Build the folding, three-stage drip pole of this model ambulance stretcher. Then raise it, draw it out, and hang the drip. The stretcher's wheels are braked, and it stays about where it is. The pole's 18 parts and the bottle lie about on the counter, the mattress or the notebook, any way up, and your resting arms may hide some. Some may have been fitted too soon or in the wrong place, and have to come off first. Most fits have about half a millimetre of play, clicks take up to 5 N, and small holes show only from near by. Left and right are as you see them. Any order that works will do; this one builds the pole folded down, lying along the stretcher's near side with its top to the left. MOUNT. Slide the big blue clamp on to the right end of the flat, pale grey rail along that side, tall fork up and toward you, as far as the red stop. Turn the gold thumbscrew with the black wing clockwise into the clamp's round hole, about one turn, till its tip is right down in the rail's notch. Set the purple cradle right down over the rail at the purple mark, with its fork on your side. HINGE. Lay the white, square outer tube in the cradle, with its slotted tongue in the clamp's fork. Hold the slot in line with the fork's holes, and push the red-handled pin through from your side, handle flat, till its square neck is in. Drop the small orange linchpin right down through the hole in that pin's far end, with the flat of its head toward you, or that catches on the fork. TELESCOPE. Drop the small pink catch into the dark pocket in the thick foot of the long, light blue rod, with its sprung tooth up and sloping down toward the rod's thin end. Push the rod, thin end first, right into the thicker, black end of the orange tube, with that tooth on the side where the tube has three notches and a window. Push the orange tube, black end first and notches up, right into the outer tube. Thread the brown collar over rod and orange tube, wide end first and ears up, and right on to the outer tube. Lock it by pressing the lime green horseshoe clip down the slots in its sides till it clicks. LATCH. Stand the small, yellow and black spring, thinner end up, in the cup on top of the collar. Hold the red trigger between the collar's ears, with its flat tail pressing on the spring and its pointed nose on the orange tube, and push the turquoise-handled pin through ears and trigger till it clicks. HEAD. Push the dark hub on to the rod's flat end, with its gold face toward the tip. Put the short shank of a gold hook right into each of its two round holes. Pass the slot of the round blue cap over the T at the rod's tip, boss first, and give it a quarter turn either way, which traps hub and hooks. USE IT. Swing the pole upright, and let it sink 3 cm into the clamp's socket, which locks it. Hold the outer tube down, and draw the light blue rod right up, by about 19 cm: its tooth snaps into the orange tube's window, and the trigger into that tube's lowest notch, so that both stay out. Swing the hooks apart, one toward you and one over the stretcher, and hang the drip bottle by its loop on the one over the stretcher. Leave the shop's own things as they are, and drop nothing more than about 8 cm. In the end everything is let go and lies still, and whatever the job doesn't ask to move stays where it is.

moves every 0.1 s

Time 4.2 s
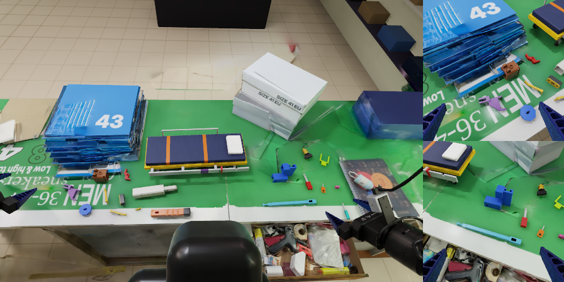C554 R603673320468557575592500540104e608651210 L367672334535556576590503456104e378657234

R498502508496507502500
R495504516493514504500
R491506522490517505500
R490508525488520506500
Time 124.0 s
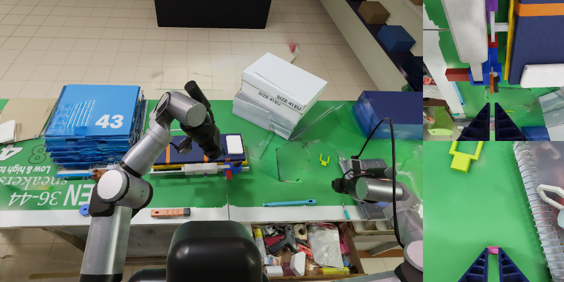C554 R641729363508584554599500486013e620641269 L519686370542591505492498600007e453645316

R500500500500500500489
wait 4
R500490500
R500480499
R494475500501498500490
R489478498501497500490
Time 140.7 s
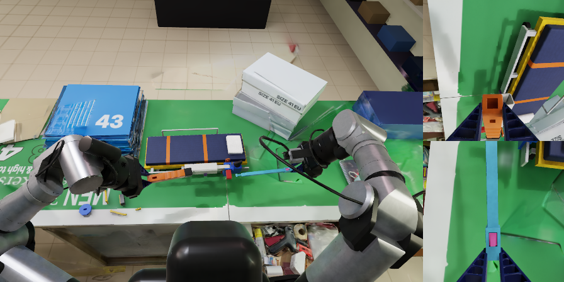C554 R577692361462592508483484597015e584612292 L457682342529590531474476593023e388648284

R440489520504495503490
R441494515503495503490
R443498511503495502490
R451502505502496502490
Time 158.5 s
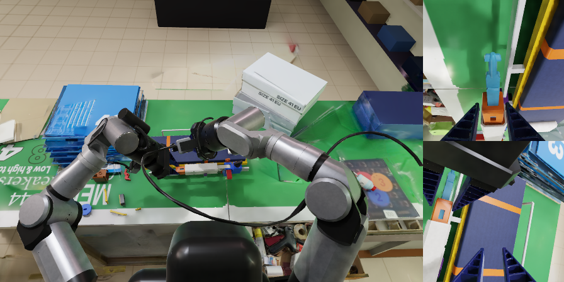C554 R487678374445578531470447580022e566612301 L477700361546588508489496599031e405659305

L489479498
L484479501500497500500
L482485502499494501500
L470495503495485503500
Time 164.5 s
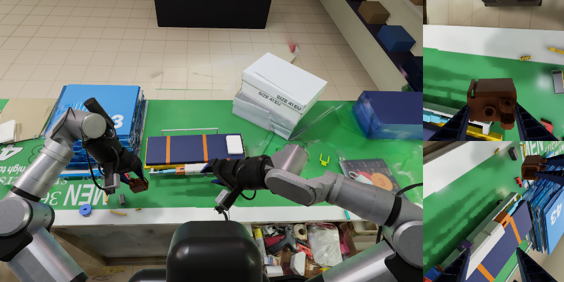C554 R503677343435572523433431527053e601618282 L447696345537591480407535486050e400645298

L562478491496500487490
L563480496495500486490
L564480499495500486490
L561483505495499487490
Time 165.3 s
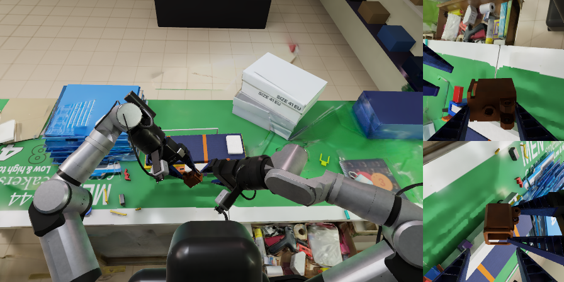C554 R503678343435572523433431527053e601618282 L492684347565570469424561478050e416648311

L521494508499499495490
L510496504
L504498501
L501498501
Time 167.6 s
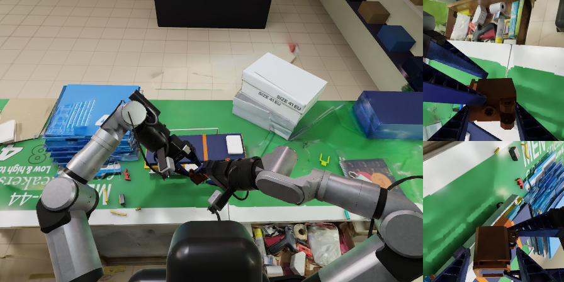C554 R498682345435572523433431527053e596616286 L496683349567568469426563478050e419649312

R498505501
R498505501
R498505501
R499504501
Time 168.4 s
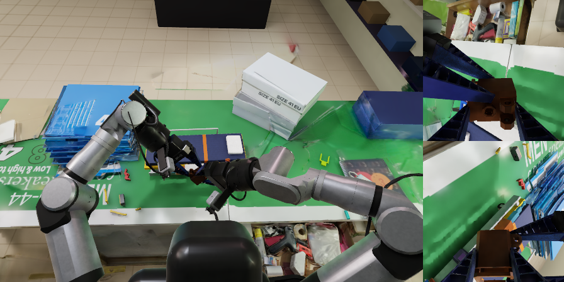C554 R497684345435572523433431527039e595616287 L496683349567568470426563477050e419649312

R500500500500500501463
R500500500500500500463
hold
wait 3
L500500500500500500514
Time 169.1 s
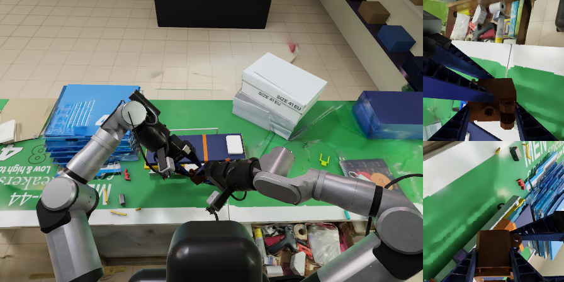C554 R497684345435572523433431527039e595616287 L496683349567568470426563478050e419649312

L500500500500500500509
L500500500500500500507
hold
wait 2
L493494503
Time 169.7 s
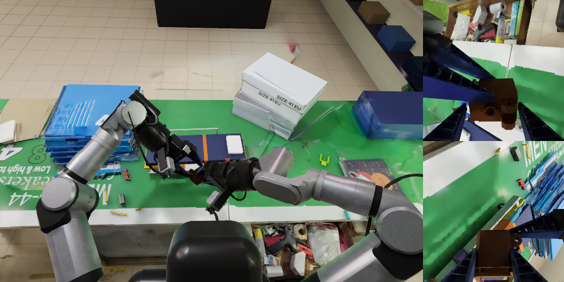C554 R497684345435572523433431527039e595616287 L496683349567568469426563478058e420649312

L486487506
L483483508
L484483508
L491490505
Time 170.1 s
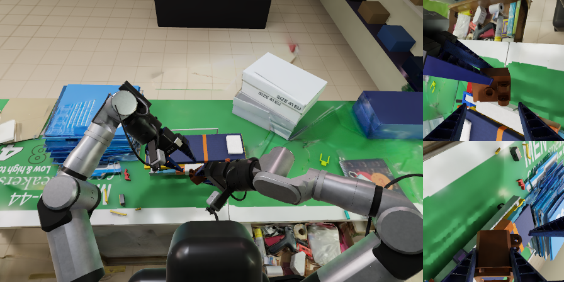C554 R497684345435572523433431527039e595616287 L489677352567568470426563478058e421646312

L498496502
hold
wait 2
R494505490500497502490 L495500512504496500500
R489509481500493504490 L491500523509491501500
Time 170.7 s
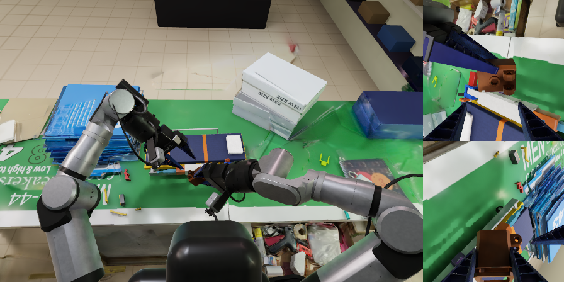C554 R496685343433571521433430524039e595617288 L488676355568569475427564477058e420645311

R475514476500488509490 L486499536514486502500
R463514477500486513490 L484500542517484503500
R453515486501490518490 L484500539516485503500
R446512496503494522490 L486501531513487503500
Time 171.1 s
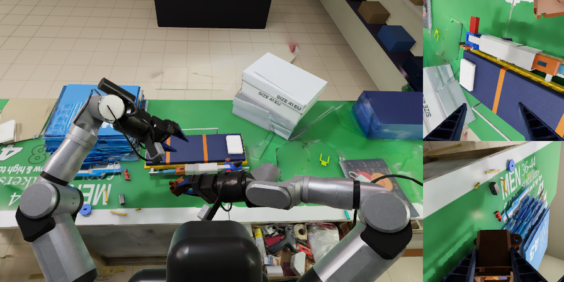C554 R479689336416554511447416511039e594627299 L482675372568573507430567476058e412643307

R441513504505498524490 L491502522509491502500
R437511509507501526490 L493502516507494501500
R446511518508505524490 L497502508503497501500
R455512526508508521490 L498502502
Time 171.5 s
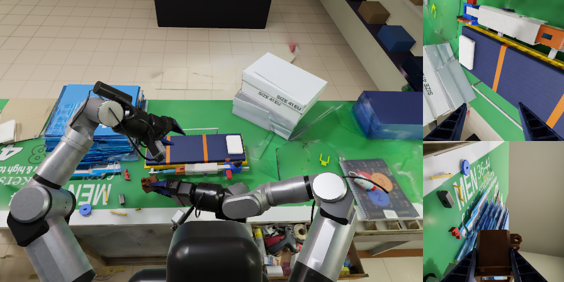C554 R457693340404524516476403502039e583646315 L480675378566573518431568476058e409643305

R472513533507512517490e476568518
R485515534504514514490e483565508
R501513529500513511490 Le499494497
R507511520501509507490 Le499494497
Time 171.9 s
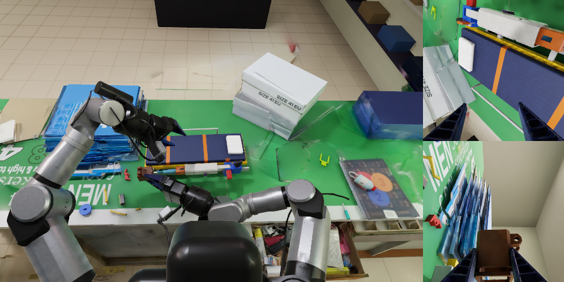C554 R450698353406501535498400497039e576669320 L480675377566573517430568476058e409642305

R520507512500505504490 L498500501
R529504507
R535501505
R534501503
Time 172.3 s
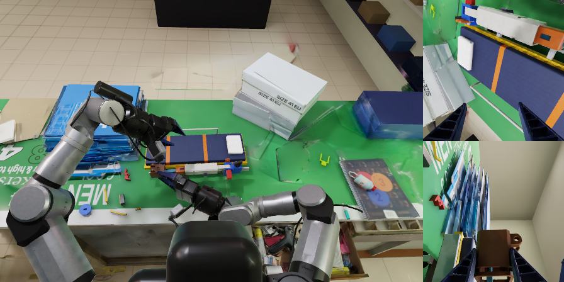C554 R459699356407498537500400497039e583672317 L480676378565574518430568476058e409642305

R534501502
R534501503
R529501502
R523501502
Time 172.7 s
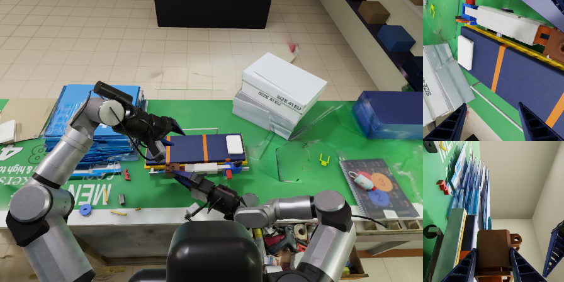C554 R473699357407498537501400497039e594670311 L480675378565574518430568476058e409641304

R512501500
R505501500 Le499496498
Le499496498
hold
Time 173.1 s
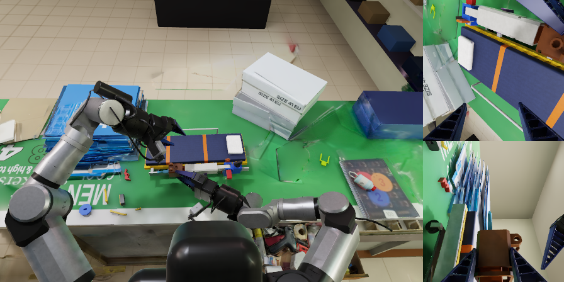C554 R475699357407498538500400497039e595669310 L480675378565573518431568476058e409640304

hold
hold
hold
hold
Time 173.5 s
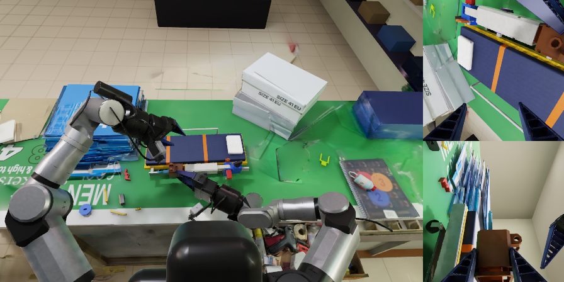C554 R476699357407499538500400497039e596669310 L480676378565574518430568476058e409640304

hold
hold
R502501501500501499490
R503501501
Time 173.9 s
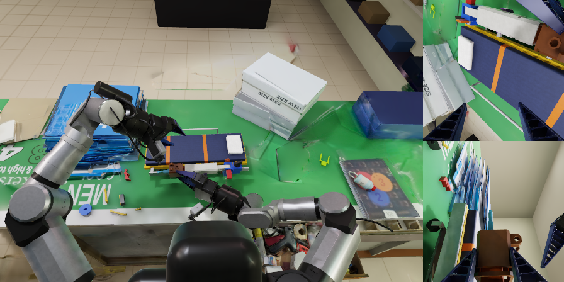C554 R476699357408499538500400497039e596669310 L480675378565574518430568476058e409640304

R504501501500501498490
R502501501
hold
R501500500
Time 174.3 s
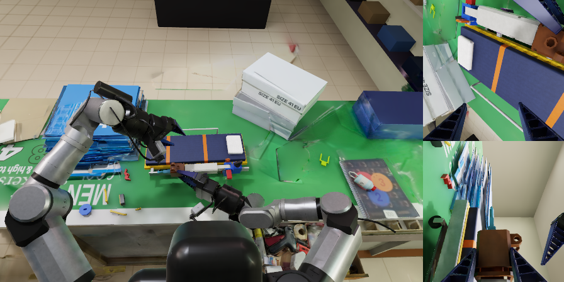C554 R477699358408500539498400497039e597668309 L480675378565574518430568476058e409640304

R503500500
R505500500
R503501500
R503501501
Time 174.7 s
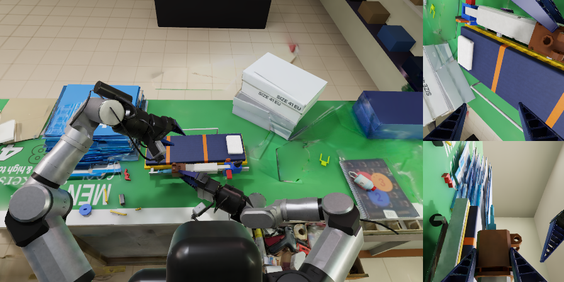C554 R478699358408501539498400497039e597668309 L480675378565574518430568476058e409640304

R503500500
R504500501
R504500500
R503501500
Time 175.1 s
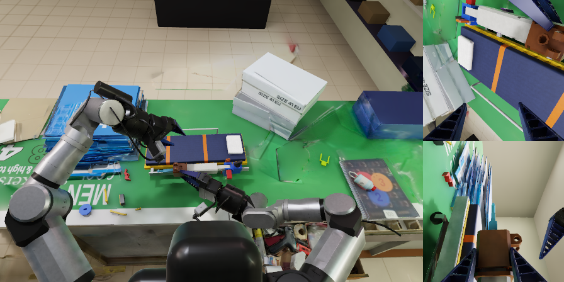C554 R480699358408500539498400497039e598667308 L480675378565574518430568476058e409640304

hold
hold
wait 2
R504500501
R507500501
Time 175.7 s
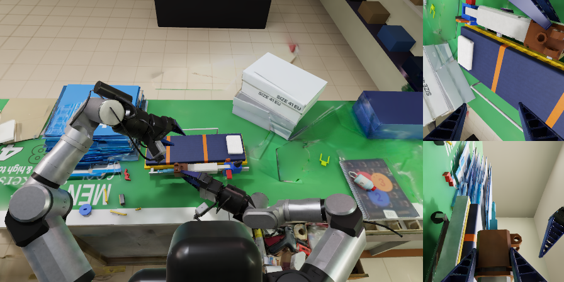C554 R481699358408500539498400497039e599667307 L480675378565574518430568476058e409640304

R509500501
R509500501
R509501501
R510501501
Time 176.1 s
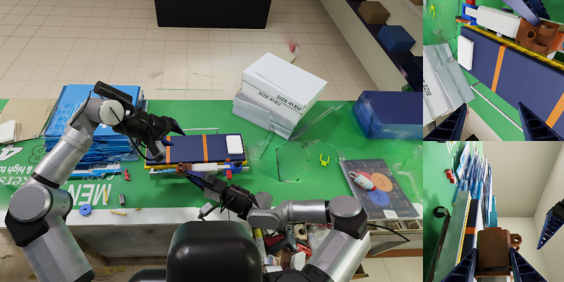C554 R484699358408500539498400497039e601666305 L480675378565574518430568476058e409640304

R510500501
R510500502
R506500501
R502500501
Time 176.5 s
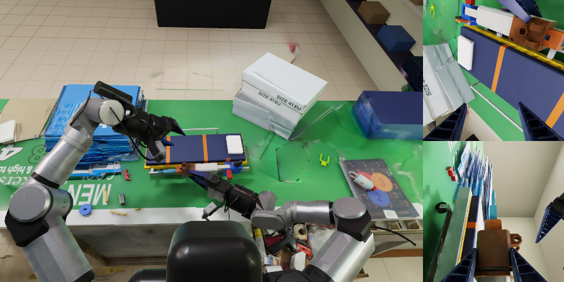C554 R487699358408501538498400497039e603665304 L480675378565574518430568476058e409640304

hold
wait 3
R501500501501501500514
R501500501501501500508
R500500500500500501506
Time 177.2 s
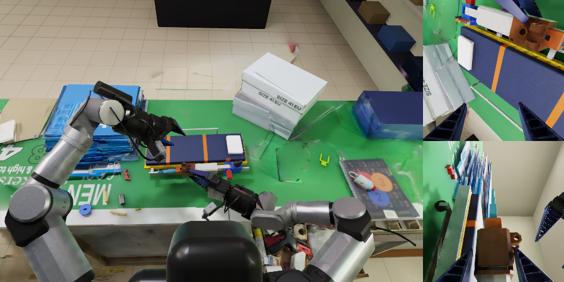C554 R487699358408500539499400497047e603665304 L480675378565574518430568476058e409640304

hold
hold
hold
hold
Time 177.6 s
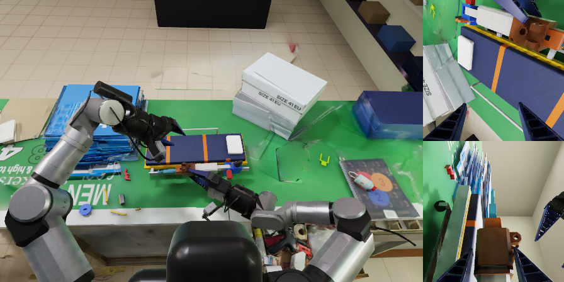C554 R487699358408500539499400496047e603665304 L480675378565574518430568476058e409640304

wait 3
R513500495
R525500490
R534501487
R536501484499501500500
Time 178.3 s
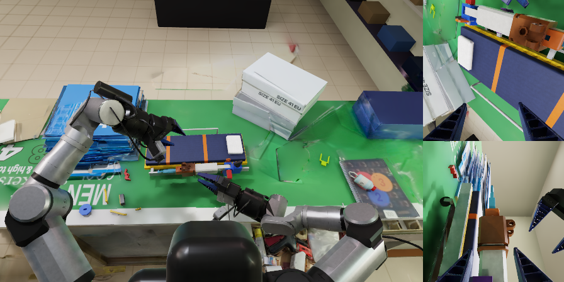C554 R497699354408499539499400496047e609662297 L480675378565574518430568476058e409640304

R541504480494508505500
R544507476489514511500
R552511471485518516500
R559511471483521518500
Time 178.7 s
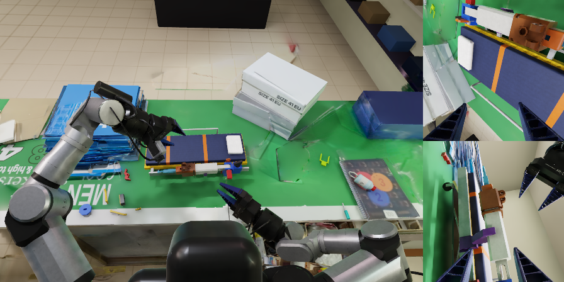C554 R518701345419491558518402510047e617662285 L480675378565574518430568476058e409640304

R564514476481523519500
R564513480481524519500e508498481
R565514487481524519500e505495487
R564513491481523520500
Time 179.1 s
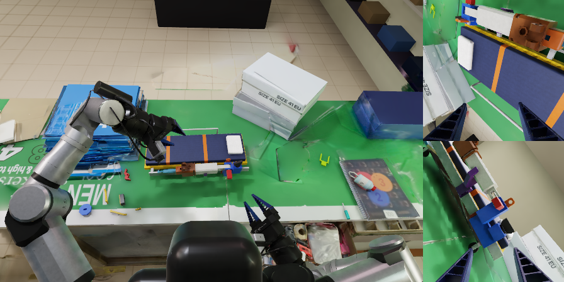C554 R541705339443491582546414522047e621661277 L480675378565574518430568476058e409640304

R565513498482524519495
R564513503482524519495
R563511510482524519495
R563510515483524519500
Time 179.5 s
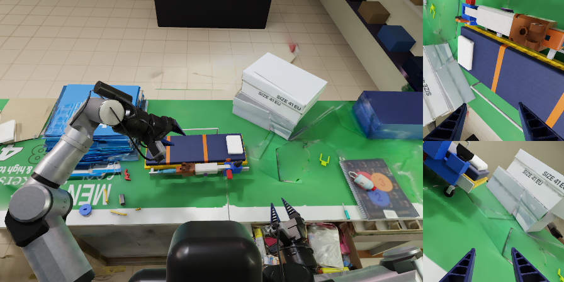C554 R569712340477505597576438521042e623655269 L480675378565574518430568476058e409640304

R560507522484523519500e498467479
R559506527484522519500
R553502532487520517500
R548501534489519515500
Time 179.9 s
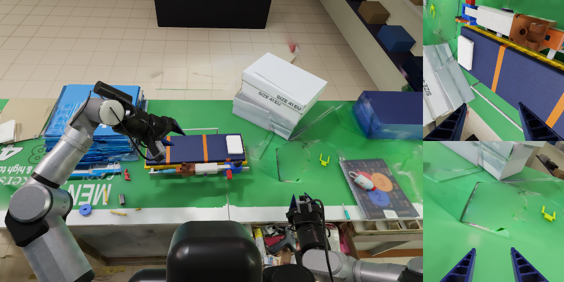C554 R594718349506528596594466504040e621642260 L480675378565574518430568476058e409640304

R544501535490517514500
R542500536491516513500e500499498
R540499538491515511500e500503506
R538500538491514512500
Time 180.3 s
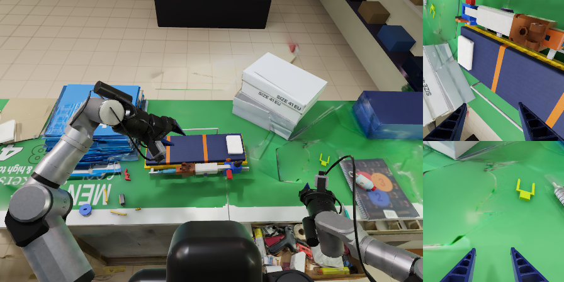C554 R612721362522547585597483485040e621641260 L480675378565574518430568476058e409640304

R535499540493513511500
R536498540493513510500
R531499537493512509500
R529497535495511509500
